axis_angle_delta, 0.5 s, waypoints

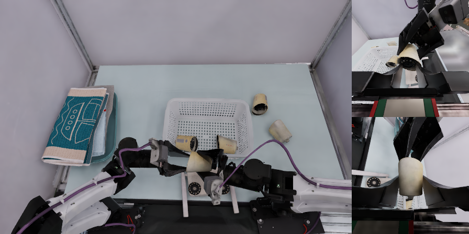R 123 -22 205, 35 93 -13, 63 -13 77, 64. L 127 17 209, -8 -100 -1, -99 8 -11, 40. Camera -171 24 959, 54 3 -84, -5 -100 -6

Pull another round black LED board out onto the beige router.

right position: -0.5 0.3 0.5; rotation: 0.42 -0.08 0.90 2.0; gripper: 2.2
left position: 0.1 1.6 0.6; rotation: -0.35 -0.65 -0.68 1.6; gripper: 0.0
